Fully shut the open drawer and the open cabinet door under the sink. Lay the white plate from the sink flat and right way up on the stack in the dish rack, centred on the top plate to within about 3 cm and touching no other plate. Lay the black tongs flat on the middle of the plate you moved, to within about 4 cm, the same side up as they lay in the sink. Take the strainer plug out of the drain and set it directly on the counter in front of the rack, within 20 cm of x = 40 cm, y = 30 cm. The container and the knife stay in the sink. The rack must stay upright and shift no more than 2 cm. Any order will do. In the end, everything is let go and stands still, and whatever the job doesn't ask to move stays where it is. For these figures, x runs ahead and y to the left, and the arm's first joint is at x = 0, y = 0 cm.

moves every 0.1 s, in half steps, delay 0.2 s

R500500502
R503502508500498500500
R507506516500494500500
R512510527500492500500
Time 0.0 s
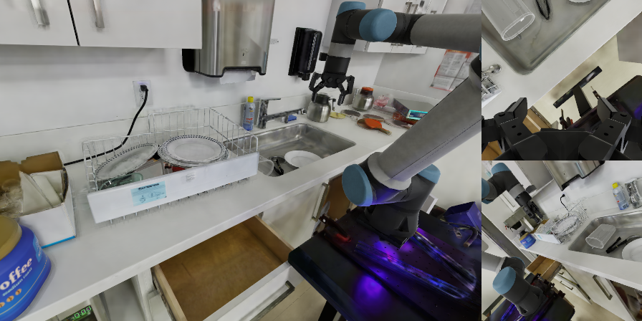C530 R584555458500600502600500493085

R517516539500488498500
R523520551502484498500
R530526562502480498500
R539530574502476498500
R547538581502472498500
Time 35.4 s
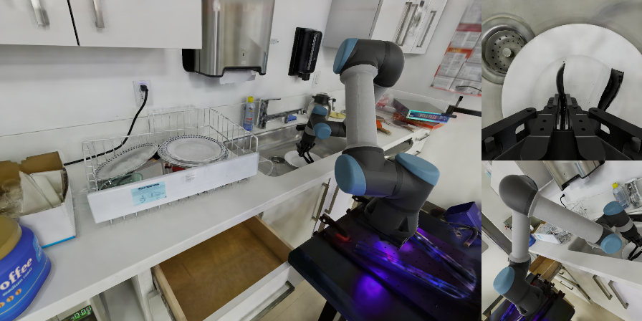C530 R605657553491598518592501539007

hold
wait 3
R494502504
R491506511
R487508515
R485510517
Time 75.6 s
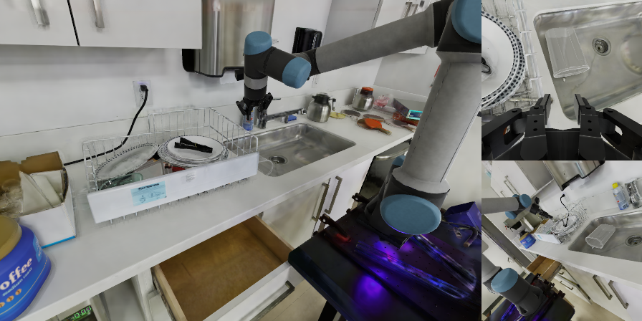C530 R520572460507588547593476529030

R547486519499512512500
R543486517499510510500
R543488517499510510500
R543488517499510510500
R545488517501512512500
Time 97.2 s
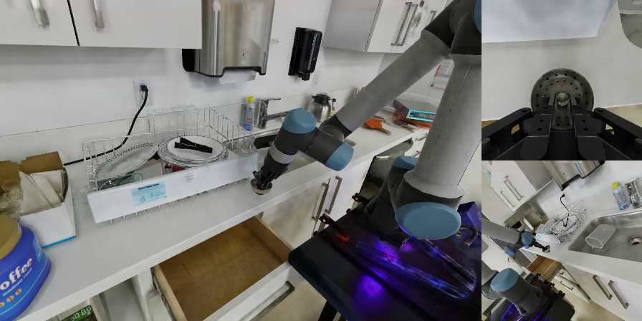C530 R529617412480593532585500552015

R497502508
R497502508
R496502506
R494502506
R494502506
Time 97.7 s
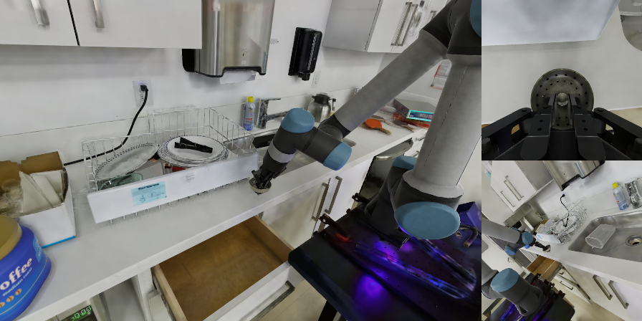C530 R528617414480593532585500552015

R494502506
R494502506
R494502506
R494502506
R494502506
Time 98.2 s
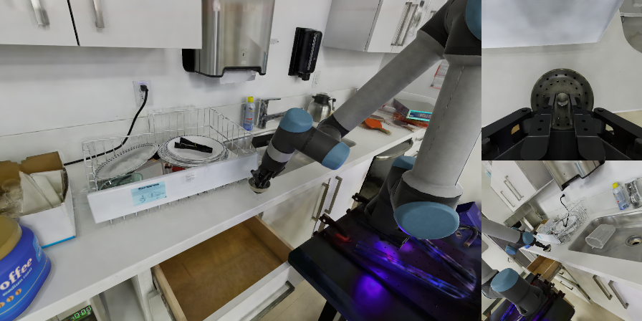C530 R528617414480593532585500552015

R496502506
R496502506
R496502506
R494502506
R494502506
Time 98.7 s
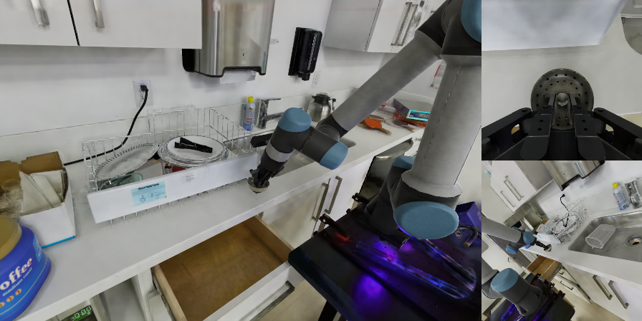C530 R527617415480593532585500552015

R494502506
R494502506
R494502506
R495500508
R495500508
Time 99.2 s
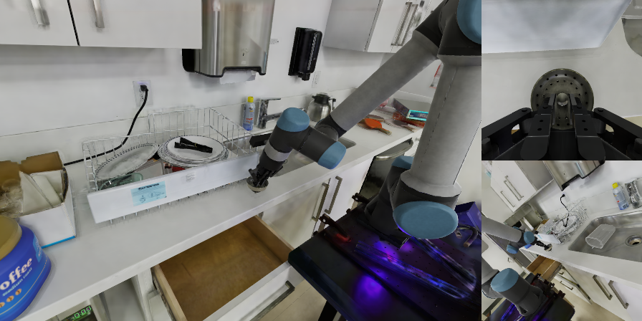C530 R526618416480593532585500552015

R497500508
R496502506
R496502506
R496502506
R494502506
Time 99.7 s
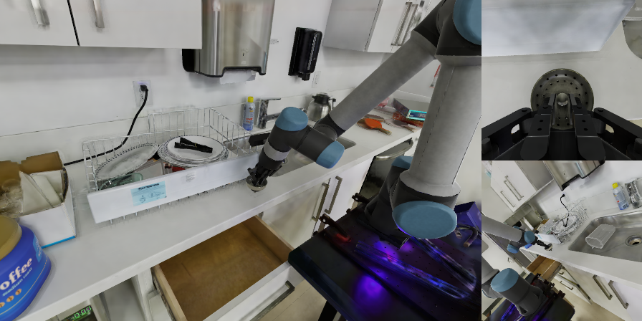C530 R525618417480593532585500552015

R494504506
R494504506
R496504506
R496504506
R496506506
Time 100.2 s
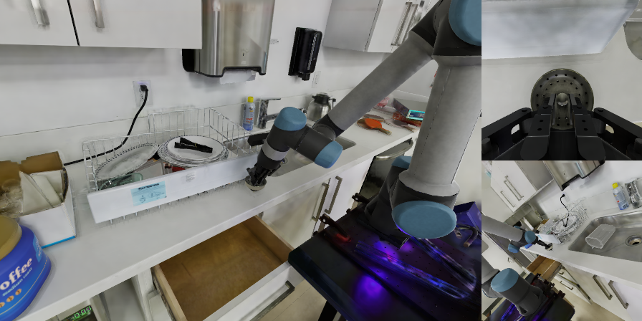C530 R525618418480593532585500552015

R496506504502500498490
R496506504
R496504504
R496504504
R494504504
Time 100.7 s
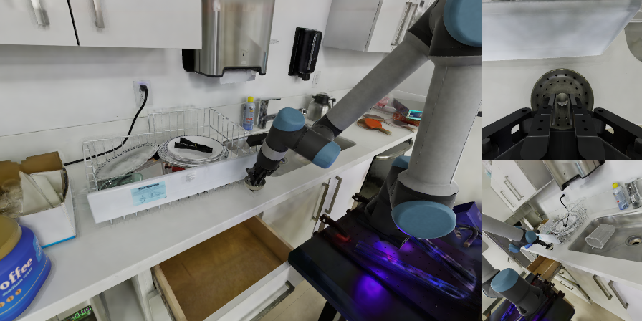C530 R524619419481593532585500552015

R494504504
R494506506
R496506506
R496506506
R496504506
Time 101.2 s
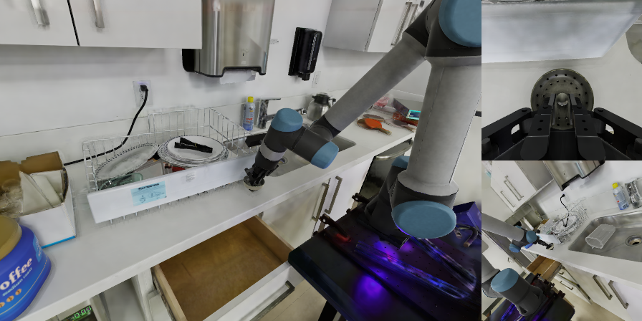C530 R523619420481593532585499552015

R496504506
R496504506
R496504506
R496506504
R496504504
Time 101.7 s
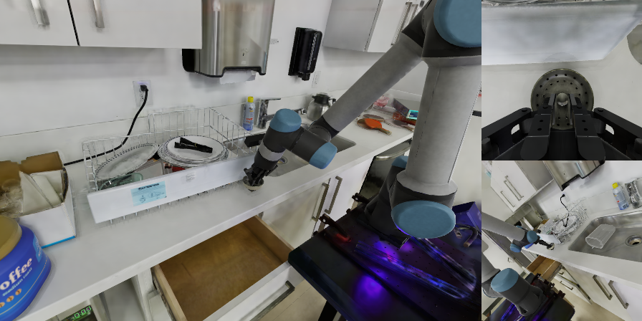C530 R523620421481593533585499552015

R498506502
R498506502
R500506500
R500508500
R500508500
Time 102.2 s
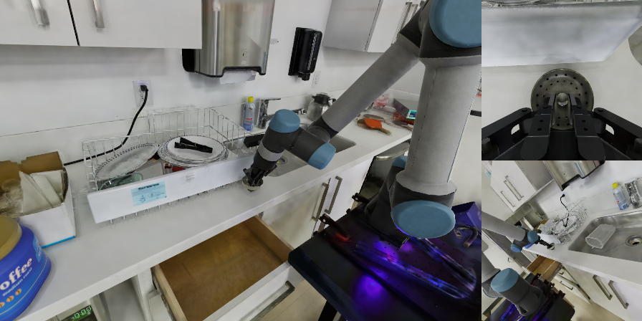C530 R522620422481593533585499552015

R500510500
R502510500
R502510500
R502510500
R504510498
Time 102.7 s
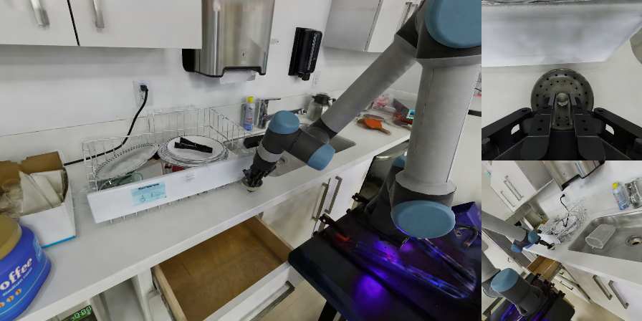C530 R522621422481593533585499552015

R504510498
R504512498
R500500500
R500500500500500500490
R502498500
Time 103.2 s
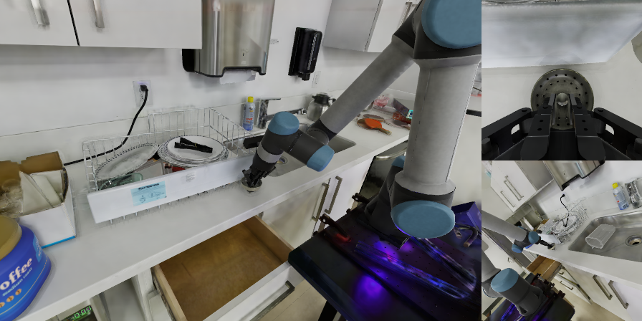C530 R521622422480592533585500552015

R502496500
R502496498
R502496498500500500525
R502496498500500500525
R502496500500500500525
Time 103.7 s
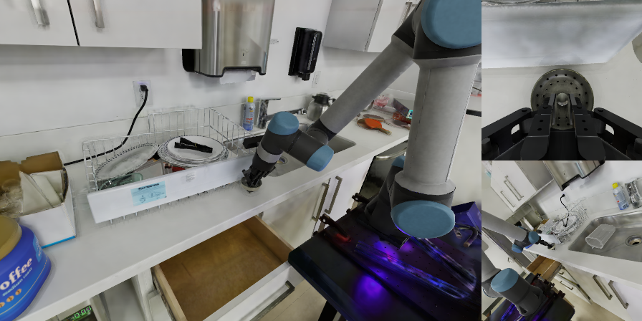C530 R521622422480592533585499552015

R502496500500500500525
R502496500500500500516
R502496500
R502496500
hold
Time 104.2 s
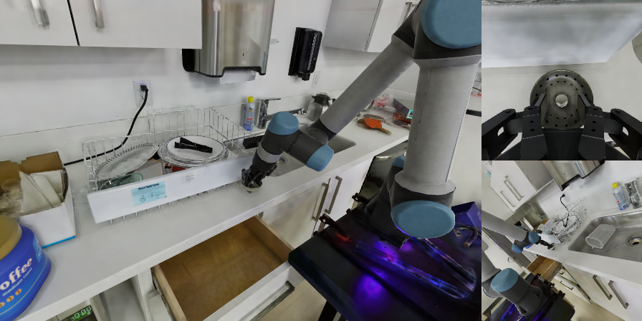C530 R522622422481592533585499552040

hold
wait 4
R501472492
R503444484500498502500
R511412457504496504500
R520386433509492507500
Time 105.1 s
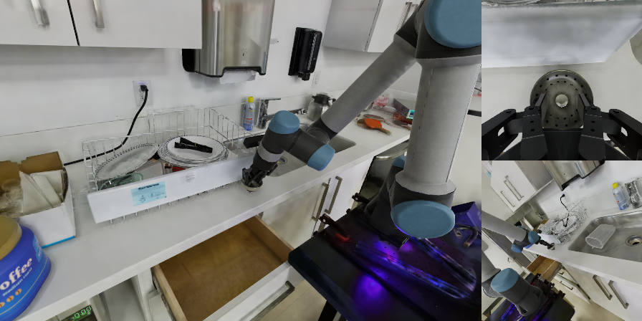C530 R522621422481592533585499552040

R516404439508492505500
R513432453506494506500
R508460471
R505482484
R503492492
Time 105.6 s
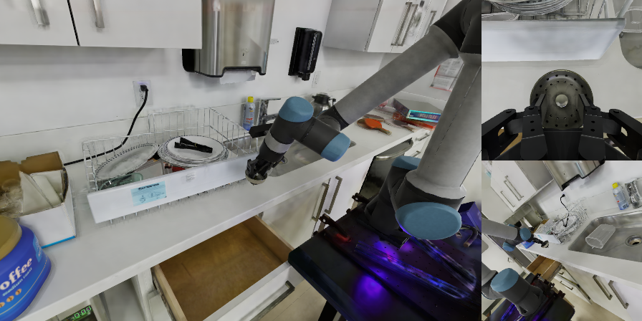C530 R524608415477591535584500555040

R502496496
hold
hold
hold
hold
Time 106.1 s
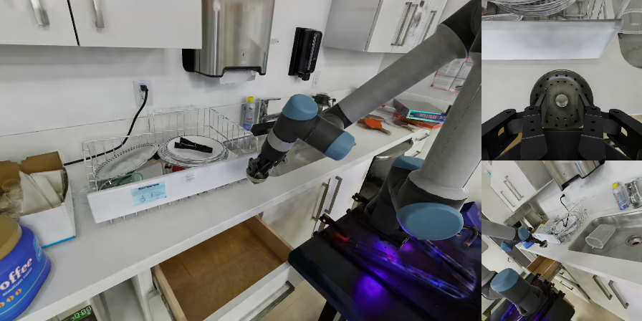C530 R525606413476591535583500555040

hold
R496508506498500498500
R495514510496502496500
R493520514496502496500
R491526519494502496500
R491528519494502496500
R489530521494504496500
R489530521494504494500
R489530523494504494500
R489530523494504494500
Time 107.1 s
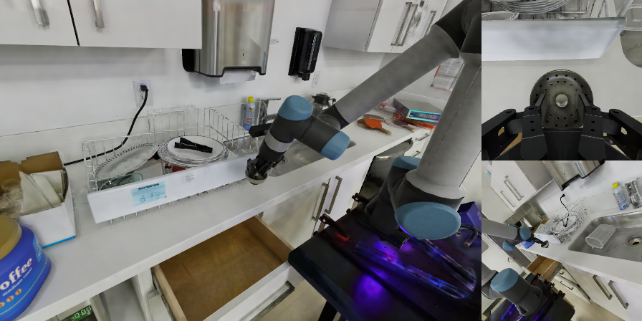C530 R524609415478592533584500554040

R489532523494502494500
R491530521494502496500
R491530519496502496500
R493530516
R493528514
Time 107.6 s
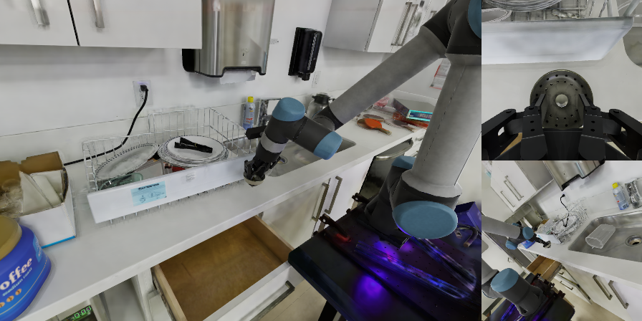C530 R523612418481593531585500553040

R493528512
R493526512
R493524510
R495522510498500498500
R495522508
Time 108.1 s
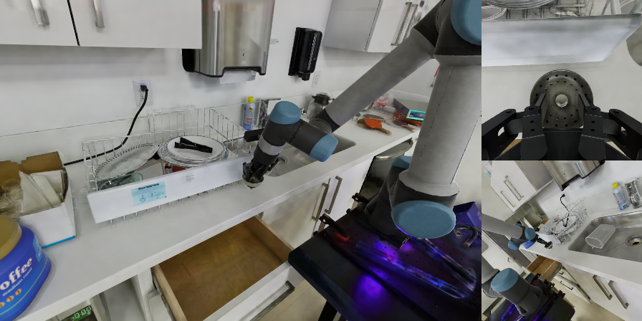C530 R522616420482594530585500552040

R497520508
R497520508
R497518508
R497516508
R496516506
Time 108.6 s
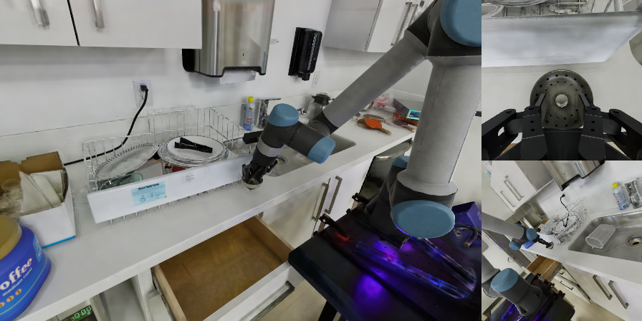C530 R522618421482594530585500553040

R496516506
R496516506
R496514506
R498514504
R498512504
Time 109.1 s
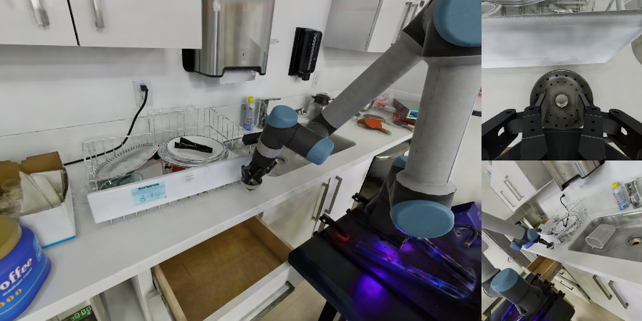C530 R521619421482594530585500553040

R498514504
R498514502
R498514502
R500516502
R500516502
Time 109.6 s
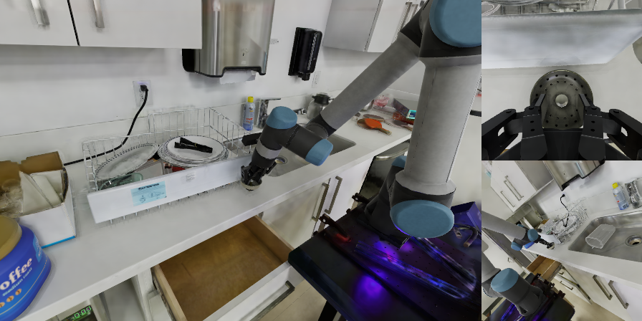C530 R521620422482594530585500553040

R500514502
R500512502
R502512502
R502510502
R502510500
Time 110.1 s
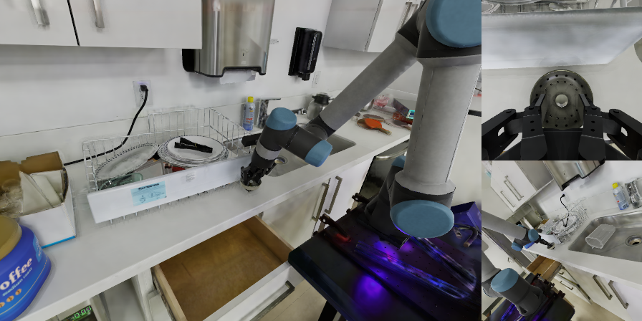C530 R521621422482594530585500553040

R502510500
R502508500
R500504500
hold
hold
hold
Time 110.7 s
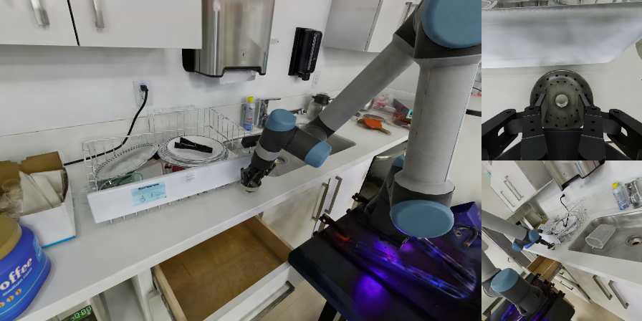C530 R521622422482594529585500552040

R500500500498502498488
R500498500498502498488
R500498500498502498488
hold
R500486500
R498472500
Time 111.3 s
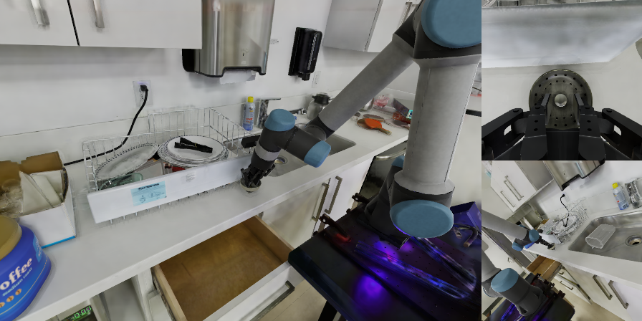C530 R521622422483594529585499552028

R501450490502498504500
R500500500500500500500
R500500500
R498508502
R500506502
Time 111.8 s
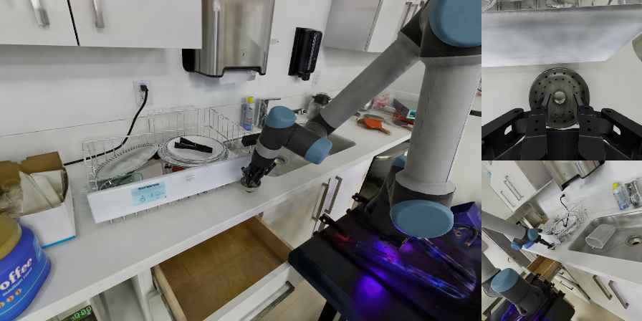C530 R522621422484595528586499552028

hold
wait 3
R498488498
R498476498
R503456486504498502500
R504434476506496506500
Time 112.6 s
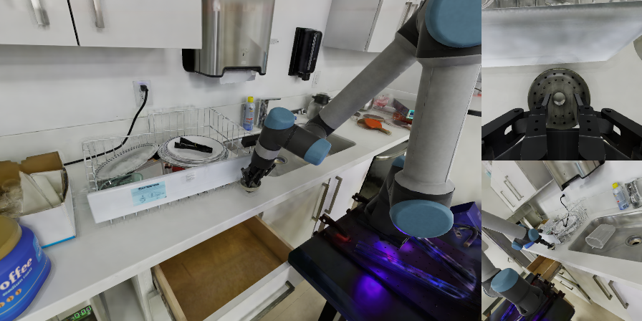C530 R522622422484595528586499552028

R511414455513494511500
R518400437519492515500
R516418445517492513500
R513440459513494511500
R508462475509496507500
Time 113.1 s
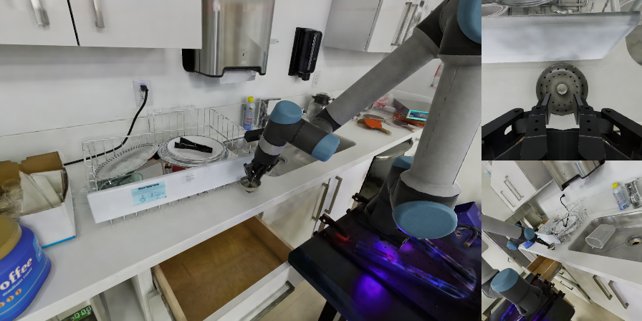C530 R523613417481593532585499553028

R505478486504498506500
R503484492
R502488496
R500490498
R500494498
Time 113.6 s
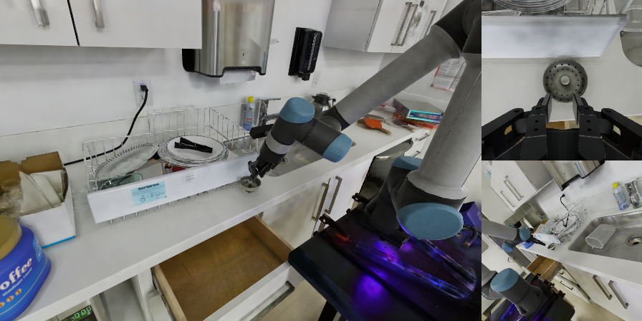C530 R524608413477591535583500555028

hold
hold
hold
hold
hold
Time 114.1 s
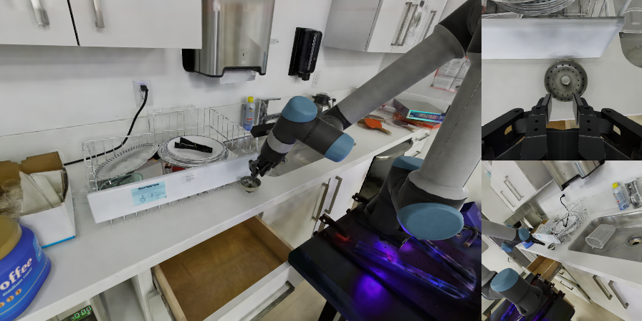C530 R524607413476590535583500555028

R495506492
R490514469498500498500
R479528431
R468546384496498496500
R465564336496498496500
R468582290498496494500
R480598253500496496500
R489580300
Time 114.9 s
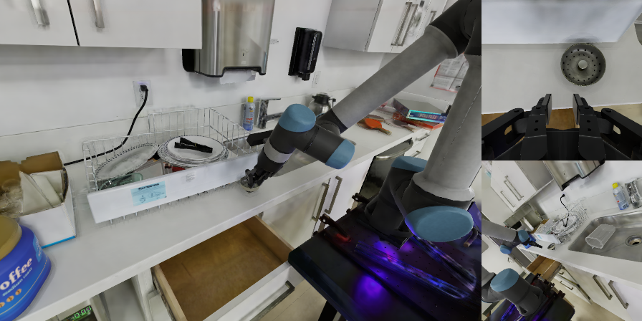C530 R521611401476591534583501555028

R506588281
R525594270504496498500
R526578316
R545586299506494500500
R561592294506494502500
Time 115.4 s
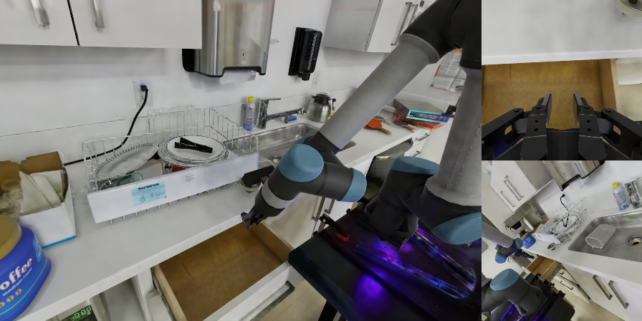C530 R520623368477591534582500557028

R578596288508494505500
R587596298508494505500
R585586326509494507500
R572568371506494506500
R549548417504496504500
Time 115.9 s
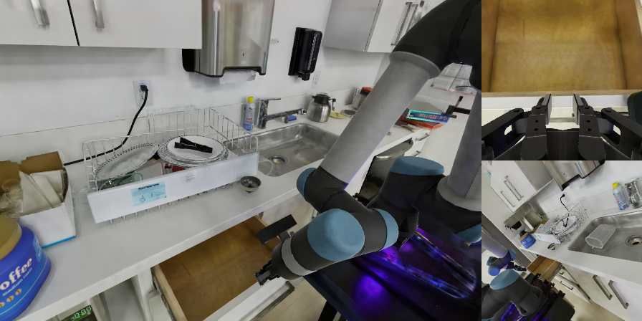C530 R529635337474590536581500559028

R531530452
R516520475
R507514490
R504510496
R502508498
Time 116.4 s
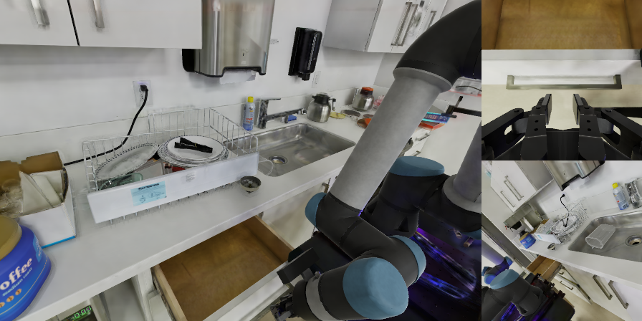C530 R536641324471588537579501561028

R500508500
R500506500
hold
hold
hold
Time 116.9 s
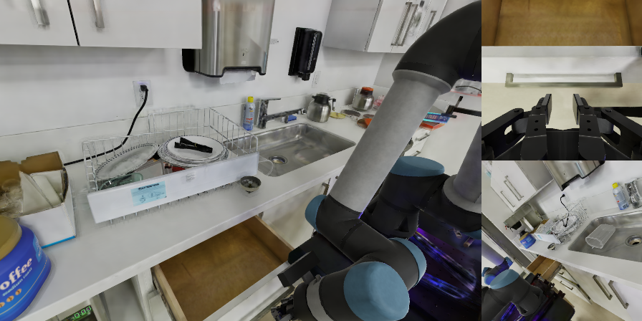C530 R536642324471588537579500561028

hold
R498506500
R498514502
R498522502
R498526504
R496530504
R496532504
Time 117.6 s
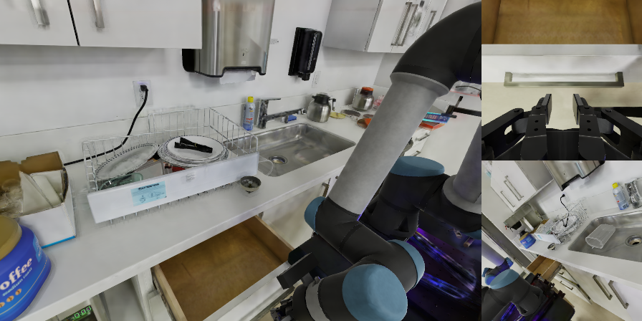C530 R536644323471588537579500561028

R496532504
R498534504
R496532504
R496534504
R496532506
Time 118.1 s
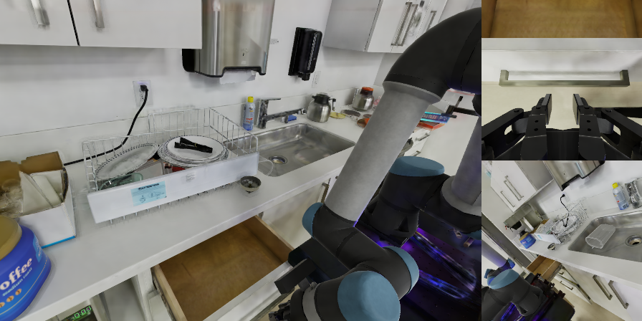C530 R536649324471588537579500561028

R496528504
R496528504
R496528504
R496530504
R496532506
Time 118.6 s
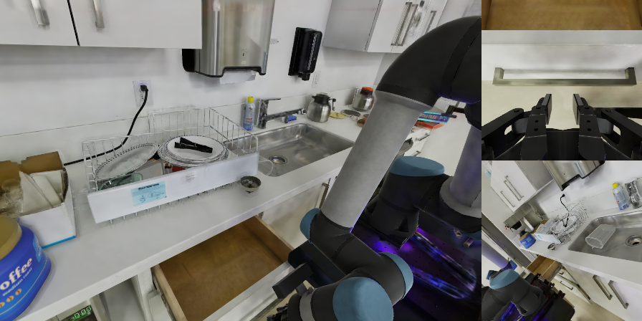C530 R535653324471588537579500561028

R496532506
R496532506
R496532506
R496534504
R496534504
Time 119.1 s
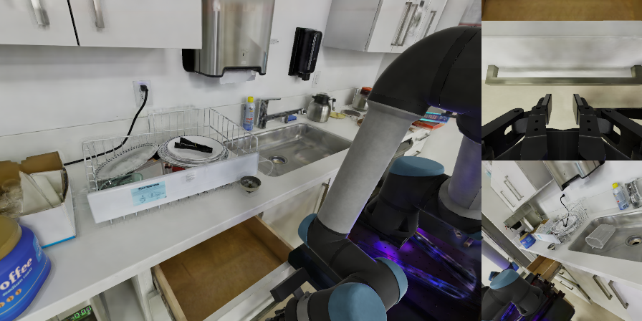C530 R535658325471588537579500561028

R496534504
R496528504
R495524508
R493524510
R491524515
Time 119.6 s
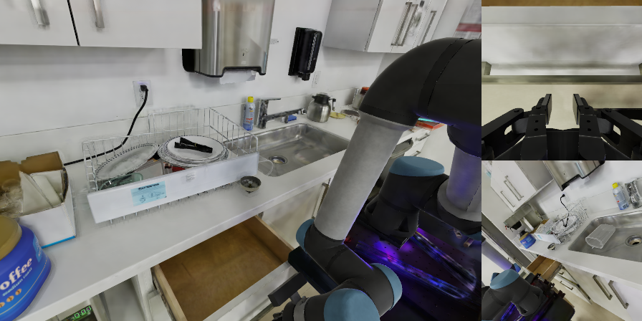C530 R534663325471588537579500561028

R489520517
R487514517
R487510517
R489506515
R491502513
